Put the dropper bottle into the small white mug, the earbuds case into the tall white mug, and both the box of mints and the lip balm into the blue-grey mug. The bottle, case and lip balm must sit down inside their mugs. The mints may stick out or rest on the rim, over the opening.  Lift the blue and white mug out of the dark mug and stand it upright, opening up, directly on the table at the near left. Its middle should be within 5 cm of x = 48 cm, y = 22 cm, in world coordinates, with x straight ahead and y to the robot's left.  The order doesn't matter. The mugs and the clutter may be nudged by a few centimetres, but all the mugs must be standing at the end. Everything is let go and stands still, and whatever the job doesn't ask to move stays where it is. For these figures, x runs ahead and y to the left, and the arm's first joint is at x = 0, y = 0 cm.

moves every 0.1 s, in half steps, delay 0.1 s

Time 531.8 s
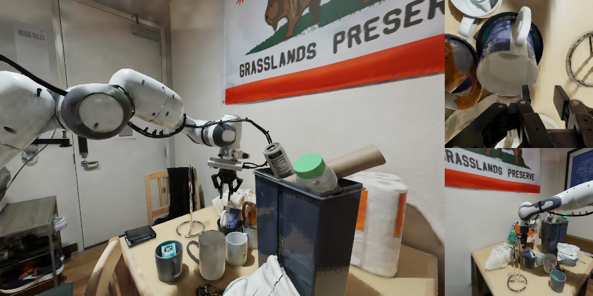C507 R503578435491600500405491530033e428492348

hold
hold
hold
hold
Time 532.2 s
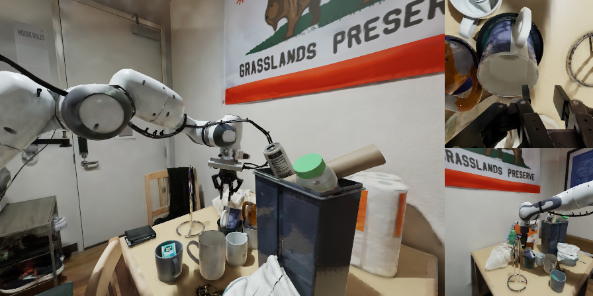C507 R503578435491600500405491530033e428492348

hold
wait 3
R496516494
R494530488
R490546484
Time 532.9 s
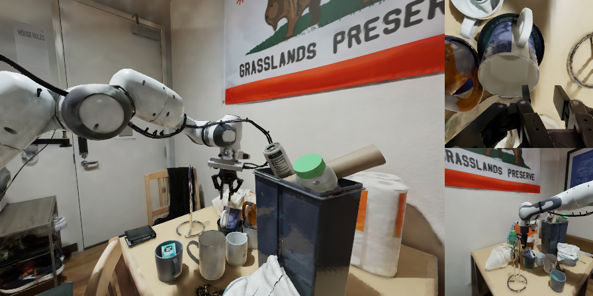C507 R502579434491600499405492530033e428492348

R490558482
R492554482
R494548484
R496534486
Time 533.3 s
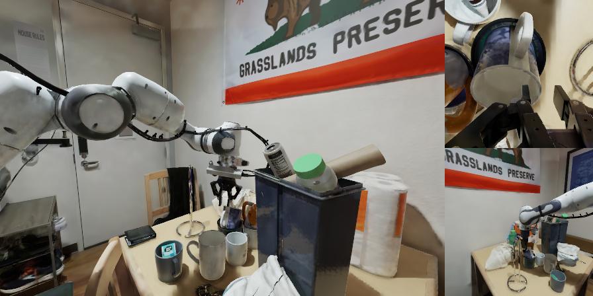C507 R501587433490600498405491530033e428492347

R498526488
R500516490
R500508492
R502504492
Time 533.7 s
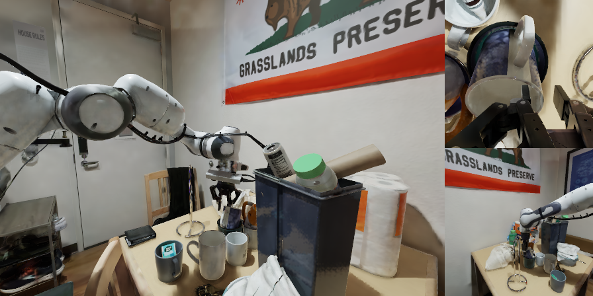C507 R501590432490600498405491530033e428492347

R502502494
R502502494
R502502494
R500500492502498498468
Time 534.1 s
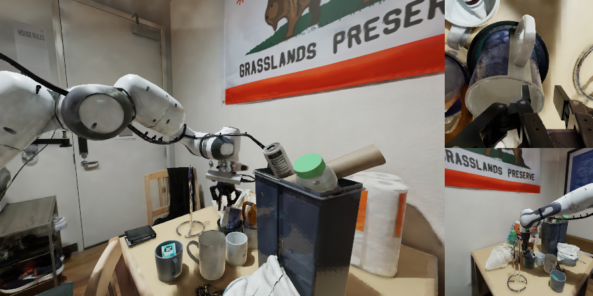C507 R501590432491600499405492530033e428492347

R498498492502498498468
R498494492502498500472
R496492494502498500482
R498494496500498500492
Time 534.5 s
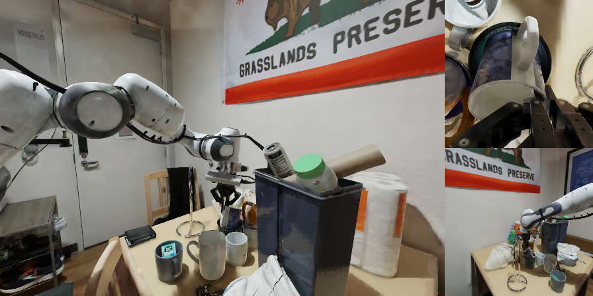C507 R501591431492600500405492530008e428491347

R498494498500498500493
R498494500500498502493
R500494500
R500496500
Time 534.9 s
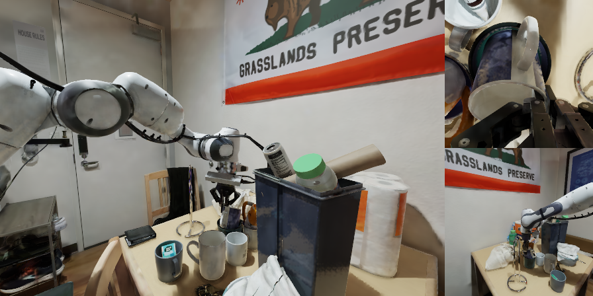C507 R501591431492600500405492529008e428490346

R500496502
R498496502
R496476502
R492454500
R488432500
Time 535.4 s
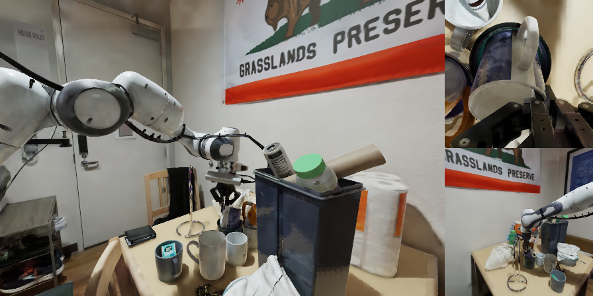C507 R501589431492600499405492529008e427489346

R486418502
R488426506
R488442508
R486458508502500500493
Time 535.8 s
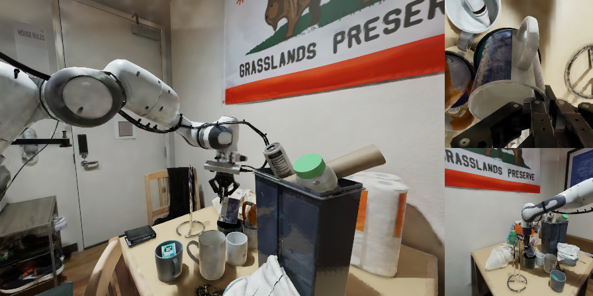C507 R499577429492600499405492529008e425485344

R482470510504498500493
R472474506506492500493
R462474501506488500493
R448472495510482500493
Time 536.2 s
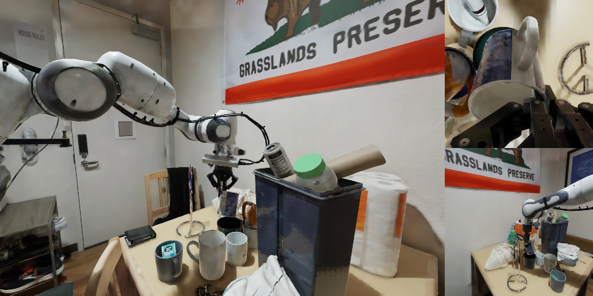C507 R496572429492600500403492524008e422481341

R442470493512478498493
R424472487518470498493
R410476481520464498493
R380492470526452498493
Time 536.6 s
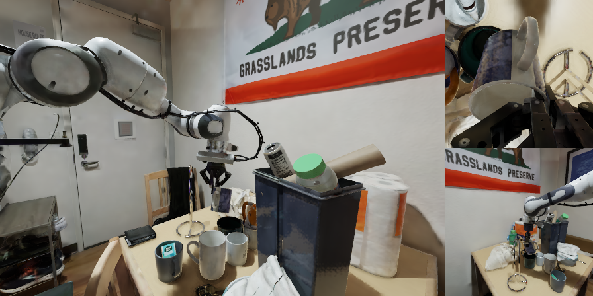C507 R488568429491599505401490511008e416474336

R359504460528442498493
R341526452530436498493
R333542444532434498493
R337560444532436498493
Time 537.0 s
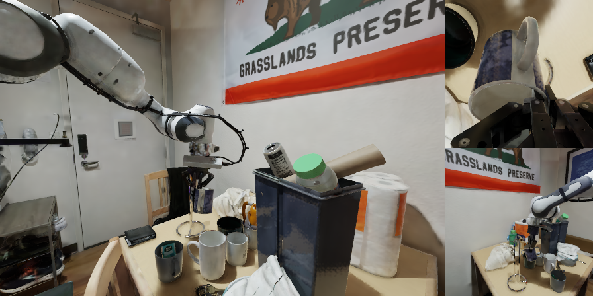C507 R465571425485598515403488477008e406465327

R345574444532438496493
R365584448530444496493
R379588456528448496493
R404578467526458496493
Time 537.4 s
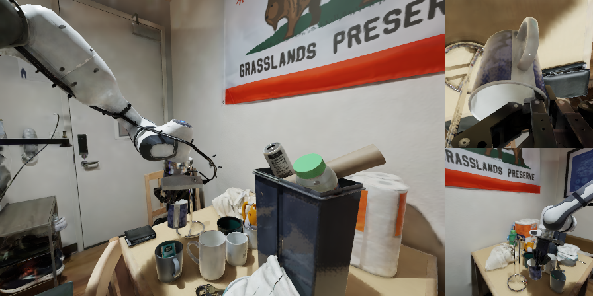C507 R441585417476594523416491447008e397460322

R424568479524464496493
R450550491520472494493
R470536502518478494493
R490516512514488494493
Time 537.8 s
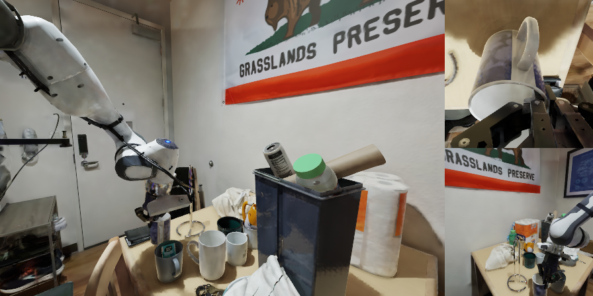C507 R429596411471592526426496433008e395460322

R502504518510494496493
R510496522508500496493
R512492526506500496493
R512492526506502496493
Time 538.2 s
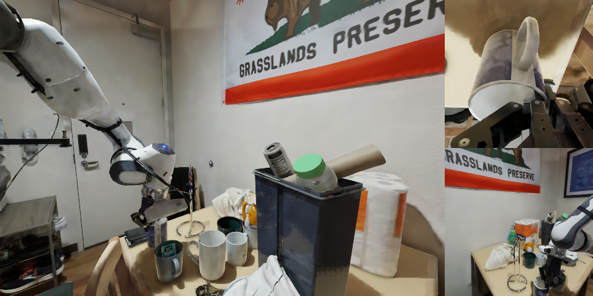C507 R428597410471592527428498430008e395460322

R510492526506502498493
R508492522
R508494518
R508496514
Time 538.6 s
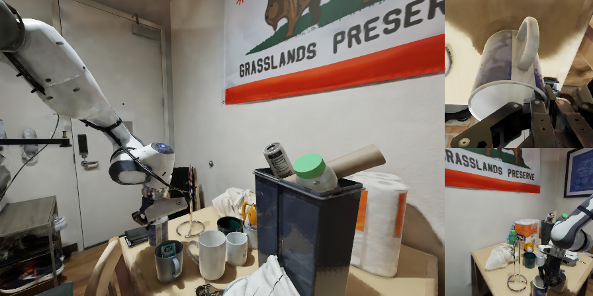C507 R429596412472592529428500431008e395460322

R506500510
R502502506
R500504502
hold
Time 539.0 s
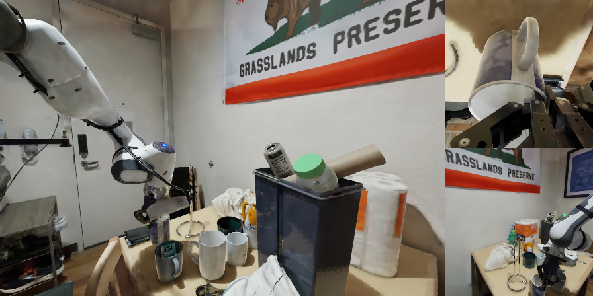C507 R430596413472591530428500431008e396460322

hold
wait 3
R498508502498500498493
R496518504
R496526504496500500493
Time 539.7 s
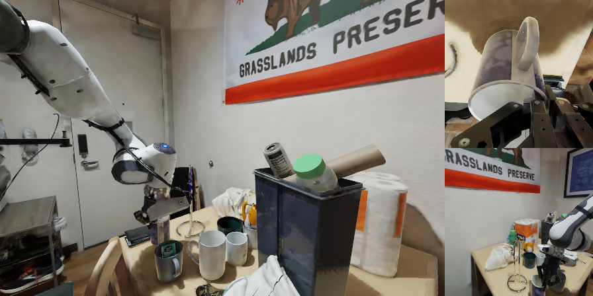C507 R430597414472591530428500431008e397460323

R496534504
R498538504
R500538504
R500532504
